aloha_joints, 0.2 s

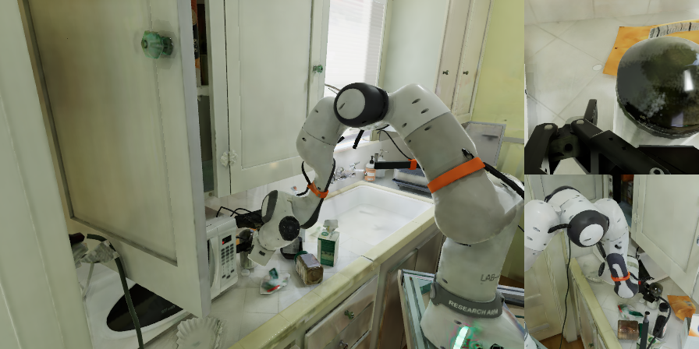R joints -34 42 15 -115 -144 144 -29, 622 -256 75, 61 -52 -60, -65 -76 0, 83. Camera 251 682 684, 30 -91 -30, -95 -31 0
[-0.599, 0.733, 0.264, -2.003, -2.511, 2.509, -0.500, 0.99]

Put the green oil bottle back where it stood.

[-0.594, 0.629, 0.286, -2.154, -2.500, 2.460, -0.462, 1.00]
